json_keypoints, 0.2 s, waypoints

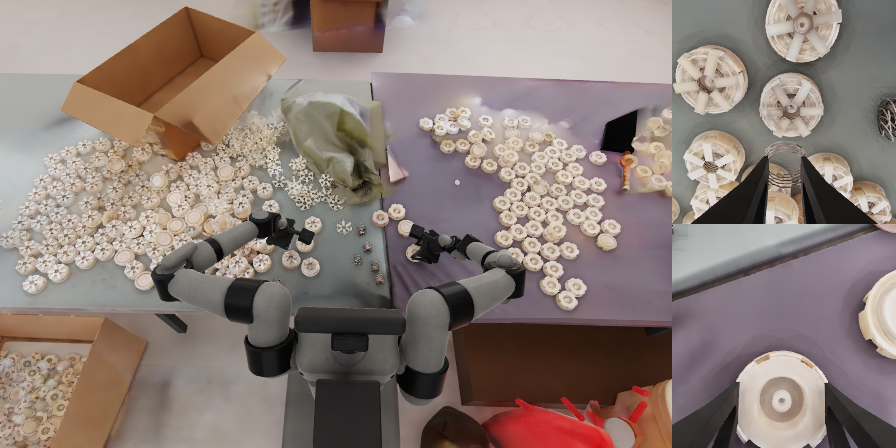R 448 -249 24, 19 54 -82, 94 -33 0, 51. L 417 203 102, -2 -9 -100, -97 26 0, 20. Camera -188 19 1233, 52 1 -85, 3 -100 0
{"right": {"points": [425.5, -313.9, 122.0, 414.6, -237.3, 23.6, 481.7, -260.9, 23.6]}, "left": {"points": [419.7, 214.0, 221.5, 397.9, 208.6, 102.0, 436.5, 198.3, 102.1]}}

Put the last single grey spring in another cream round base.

{"right": {"points": [422.6, -309.3, 148.9, 414.2, -234.4, 50.1, 474.9, -255.1, 50.1]}, "left": {"points": [420.4, 214.9, 221.4, 401.0, 207.7, 102.0, 433.1, 199.1, 102.0]}}
